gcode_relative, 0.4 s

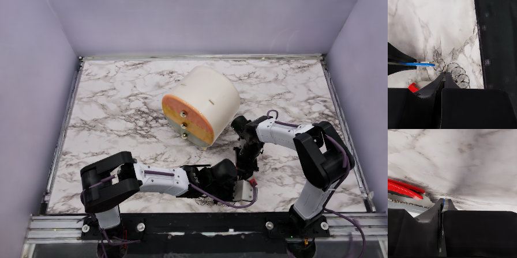R 158 -122 20, -27 23 -93, -15 -97 -20, 3. L 98 -99 38, -3 -73 -69, -98 15 -11, 3. Camera -164 38 965, 49 0 -87, -1 -100 0

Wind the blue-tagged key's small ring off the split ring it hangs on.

T1 G91 G1 X0.2 Y0.1 Z2.0 A0.0 B0.0 C0.0 S0.0
T2 G91 G1 X0.0 Y0.0 Z0.0 A0.0 B0.0 C0.0 S0.0
